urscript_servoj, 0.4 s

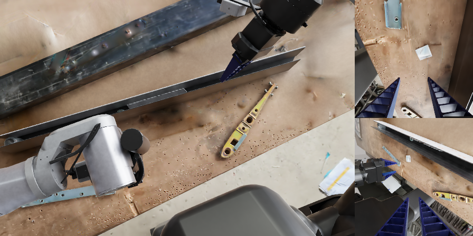R joints 70 -138 -77 -80 -159 84 -94, 347 -182 235, -18 68 -71, 18 -68 -71, 21. L joints -88 57 -65 -126 93 87 -85, 268 80 107, 1 0 -100, 99 -11 1, 54. Camera 189 -1 891, 17 -7 -98, -38 -92 0
servoj([1.2174, -2.4082, -1.3456, -1.4049, -2.7825, 1.4603, -1.6384]) # right
rq_move(203) # right
servoj([-1.5426, 0.9919, -1.1421, -2.2029, 1.6287, 1.5271, -1.4869]) # left
rq_move(122) # left

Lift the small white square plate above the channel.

rq_move(205) # right
servoj([-1.4603, 0.9318, -1.3208, -2.0542, 1.4431, 1.3694, -1.7593]) # left
rq_move(119) # left
